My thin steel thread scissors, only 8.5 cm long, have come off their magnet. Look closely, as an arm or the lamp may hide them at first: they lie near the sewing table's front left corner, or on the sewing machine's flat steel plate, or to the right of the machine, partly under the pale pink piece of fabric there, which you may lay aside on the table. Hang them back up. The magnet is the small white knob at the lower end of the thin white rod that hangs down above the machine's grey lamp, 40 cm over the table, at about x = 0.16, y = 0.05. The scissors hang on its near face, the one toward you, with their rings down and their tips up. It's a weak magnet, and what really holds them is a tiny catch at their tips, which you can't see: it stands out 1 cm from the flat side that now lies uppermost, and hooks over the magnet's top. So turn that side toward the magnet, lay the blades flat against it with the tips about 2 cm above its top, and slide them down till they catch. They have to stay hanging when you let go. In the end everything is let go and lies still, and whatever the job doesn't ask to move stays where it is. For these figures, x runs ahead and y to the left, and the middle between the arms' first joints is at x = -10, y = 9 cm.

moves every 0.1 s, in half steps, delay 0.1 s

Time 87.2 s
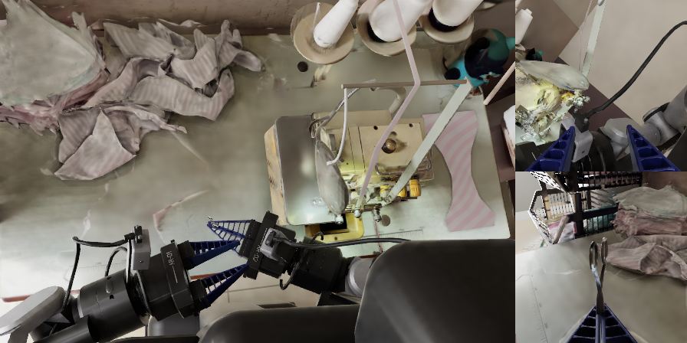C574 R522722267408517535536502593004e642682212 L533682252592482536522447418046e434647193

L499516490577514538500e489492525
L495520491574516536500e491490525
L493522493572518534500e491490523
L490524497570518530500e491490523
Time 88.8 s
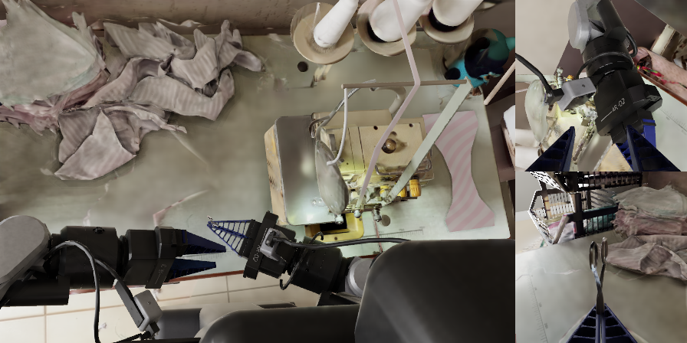C574 R522722267408517535536502593004e642682212 L526696251597523496478584450046e429640205

hold
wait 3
R500502496496500500497e502500504
R498506484485498506497e503498506
R494508468469494512497e505498506
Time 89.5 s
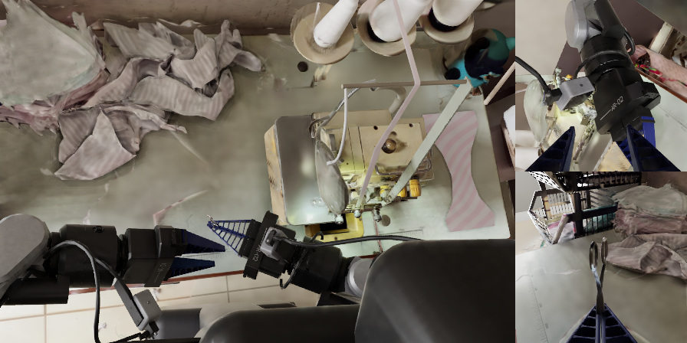C574 R522722267408517534536506593004e642682213 L526696251597524496477584451046e429640205

R495510454451490515497e507496507
R498506446440490519497e509494509
R502500443432490522497e511494509
R503490439422490525497e511494511
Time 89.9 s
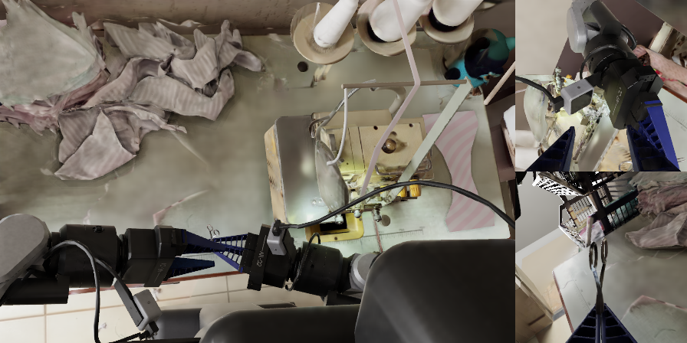C574 R521723256403514520525552582004e644681215 L526696251597524496477584451046e429640205

R507480441416490525497e511492513
R512468446414488526497e513492513
R517456458414488526497e511492513
R521448471416490525497e511492513
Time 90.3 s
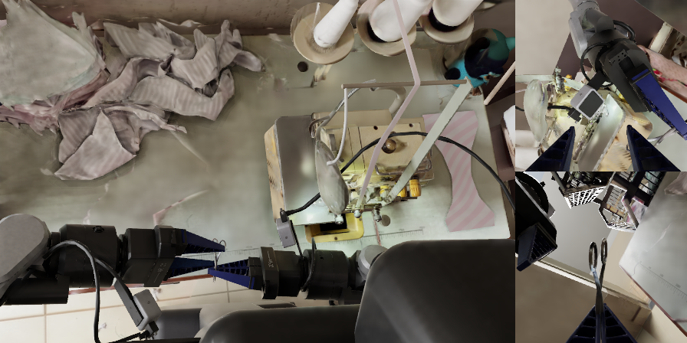C574 R524715245400503507505594532003e646679217 L526696251597524496477584451046e429640205

R526444481419490527497e511492513
R529442491424490527498e509492511
R530446503434490523498e509492511
R529450509444492520497e509494509
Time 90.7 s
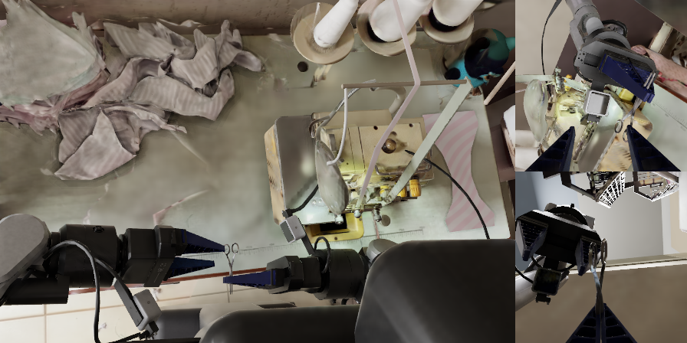C574 R528704243401487503487597481003e648678219 L526696251597524496477584451046e429640205

R527460511454494517497e507494507
R521470508467494514497e505496506
R513484505483496508497e502498504
R504494502494498503497e500500502
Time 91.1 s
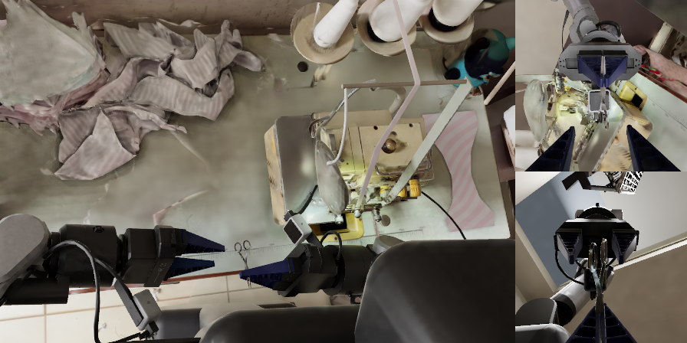C574 R533696246403476504477585453004e649677221 L526696251597524496477584451046e429640205

hold
hold
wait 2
L522506500500500500493
L540510498498500500493
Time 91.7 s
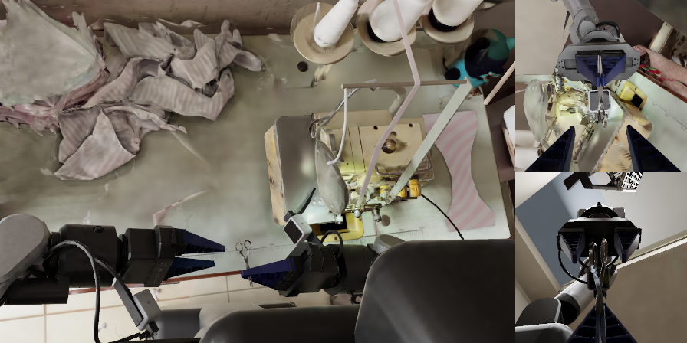C574 R534695246403476504477584451004e649677221 L527698251597525496476584450044e430641206

L544502497498500498495
L526500497
L522500498500500498491
L524502499500500498491
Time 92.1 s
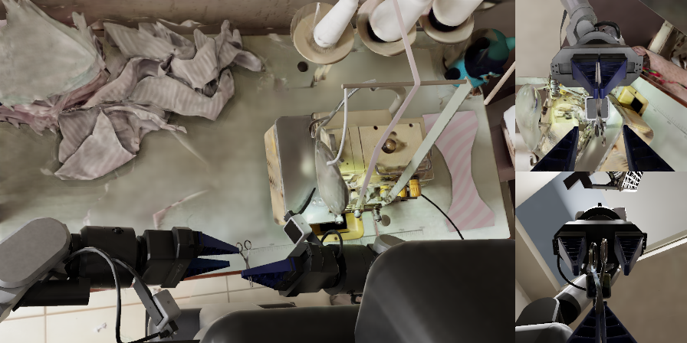C574 R534695246403476504477584451004e649677221 L532699251597525496476583449038e430644207

L524500497500500498495
L520500498
L518500498
L518500500
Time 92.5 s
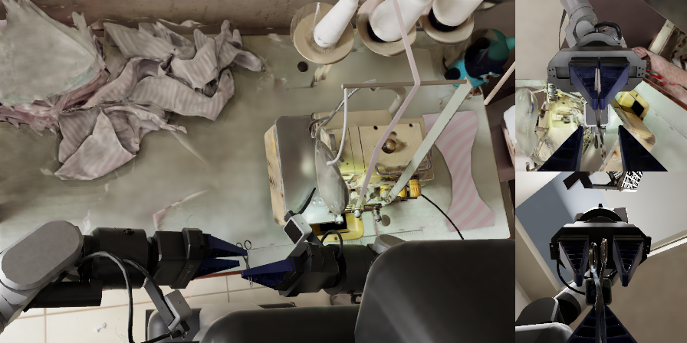C574 R534695246403476504477584451004e649677221 L537700251597525496477583449032e431647208

L518500498
L516498498
L510498499498500498468
L506498499500500498468
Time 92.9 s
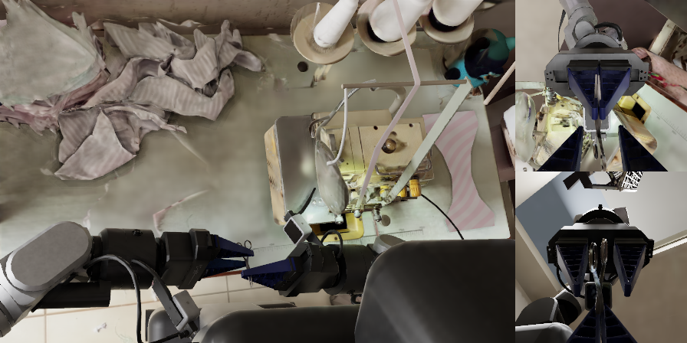C574 R534695246403476504477584451004e649677221 L539700250597524496477583448017e432648208

L502498500500500500483
hold
hold
hold
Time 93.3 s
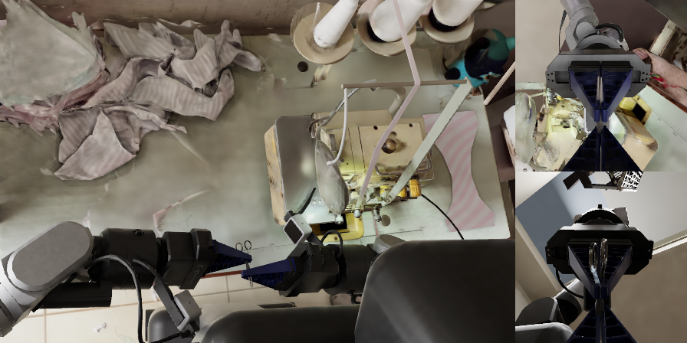C574 R534695246403476504477584451003e650677221 L539700250597524496477583448003e432648209

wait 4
R500500500500500500526
R500500500500500500526
R500500500500500500518
hold
hold
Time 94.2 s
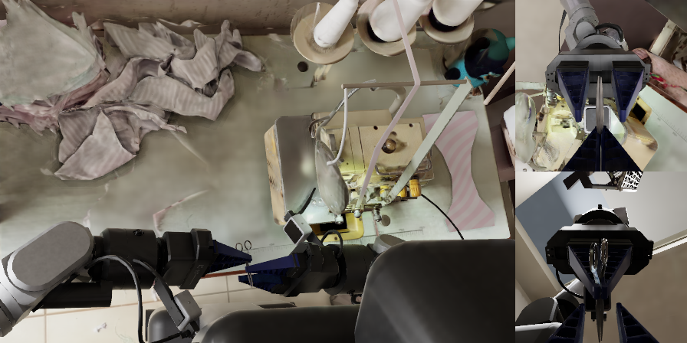C574 R534695246403476504477584451028e650677221 L539700250597524496477583448003e432648209

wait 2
R504502500 L490494501
R506502497 L480490502
R506504497 L478490500
R506502499 L480492500
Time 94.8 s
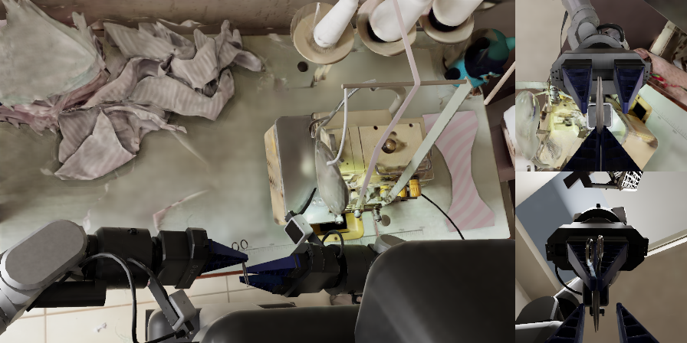C574 R534695245403476504477584451028e650676221 L537698251597524496477583449003e431646208

R504502500 L488496501
L488496501
R504502500 L484496502
R504502500 L482496502
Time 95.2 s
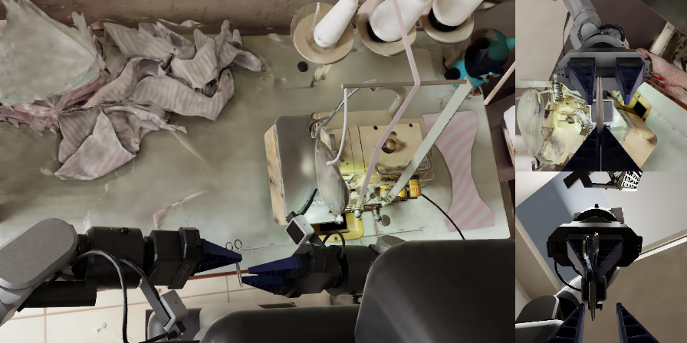C574 R535695245403475504477584451028e650676221 L534696251597524496477583449003e430643207

R504504500 L484496502
R504502500 L486496502
R504502500 L488498501
L488498501
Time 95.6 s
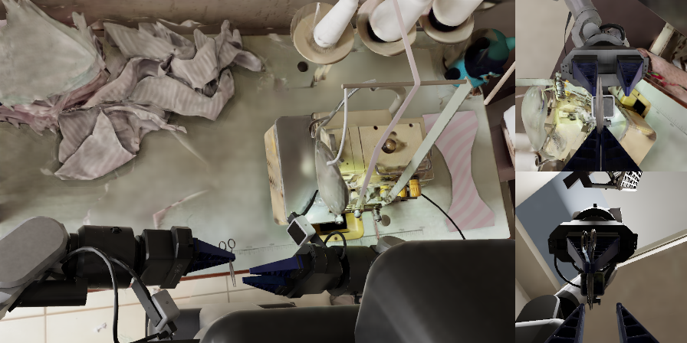C574 R536696245403476504477584451028e650676220 L531695251597524496477583449003e430641207

R502502498 L488498501
L490498501
R502500500 L494500501
L494500501
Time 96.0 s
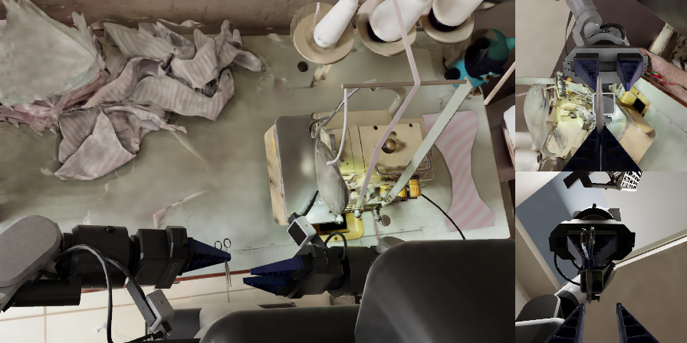C574 R536696245403476504477584451028e650676220 L530695251597524496477583449003e429640206

R502500500 L492498501
L492500501
R502500500 L492500501
L492498501
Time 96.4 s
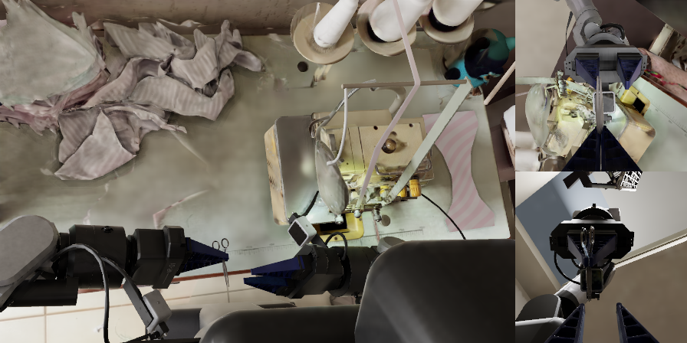C574 R536696245403476504477584451028e651676220 L529694251597524496477583449003e429639206

R502500500 L492498501
R502500498 L492500501
R502500498 L492500501
R502500500 L492498501
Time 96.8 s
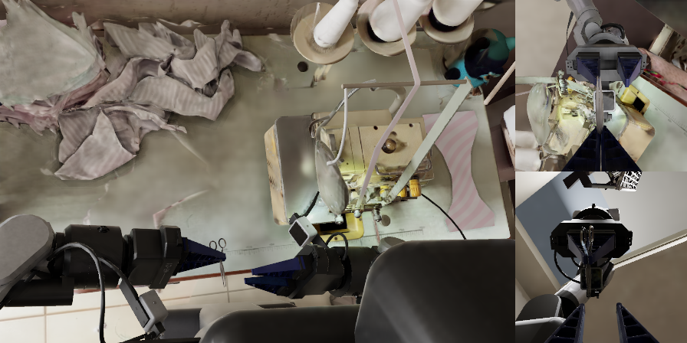C574 R536696245403476504477584451028e651676220 L527694251597524496477583449003e429638206

L492498501
R502502500 L492500501
L494500501
hold
